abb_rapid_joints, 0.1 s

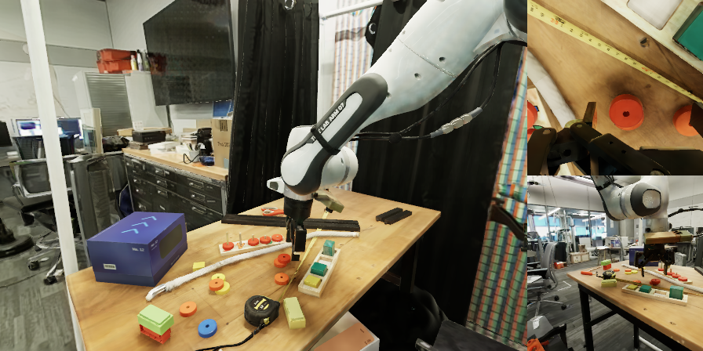R joints -4 5 1 -134 5 145 -57, 536 -16 47, 10 3 -99, -77 64 -6, 82. Camera 115 474 432, 71 -66 -25, -68 -73 -3
MoveAbsJ [-3.7,5.1,1.4,-134.4,5.3,145.2,-57.2], vmax, fine, tool0;
g_MoveTo 82.2;

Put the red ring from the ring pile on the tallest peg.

MoveAbsJ [-2.6,13.6,1.4,-124.5,1.4,138.1,-54.8], vmax, fine, tool0;
g_MoveTo 82.0;
